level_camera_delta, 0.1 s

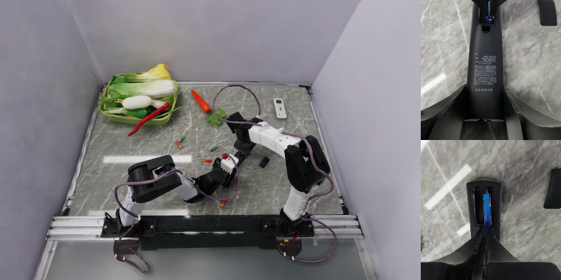R 173 900 501, 27 90 35, 78 1 -62, 5. L 104 935 422, 58 34 74, 78 0 -62, 47. Camera 953, 2 85 52, 100 -2 0

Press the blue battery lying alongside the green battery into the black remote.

R500503499499500500499 L500500500500500500454
